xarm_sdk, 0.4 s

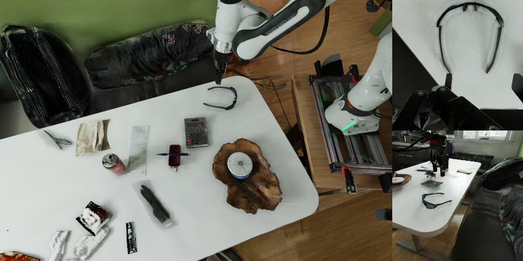R 559 -119 168, 0 1 -100, 20 98 1, 77. Camera 630 518 878, 3 -45 -89, -100 -6 0
arm.set_servo_cartesian([558.6, -119.5, 167.9, 179.2, -0.3, 168.7])
arm.set_gripper_position(741)

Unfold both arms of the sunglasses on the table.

arm.set_servo_cartesian([546.5, -118.3, 171.7, 179.9, -0.3, 167.2])
arm.set_gripper_position(745)
